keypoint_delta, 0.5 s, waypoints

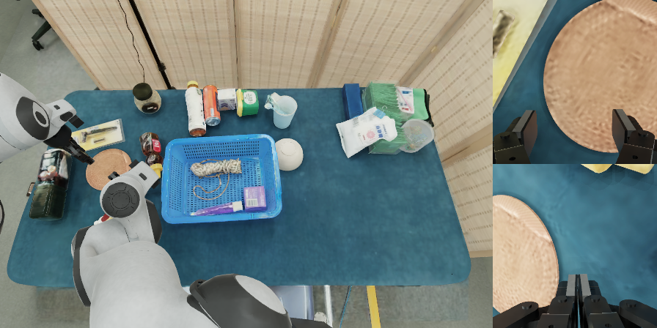R -386 780 244, -39 85 35, 64 53 -56, 1. L -546 770 351, 10 99 -10, 74 -14 -65, 55. Camera 834, -1 92 38, 100 1 0

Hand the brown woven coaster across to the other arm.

R494522508503503497497499502 L500529500503499497497501504
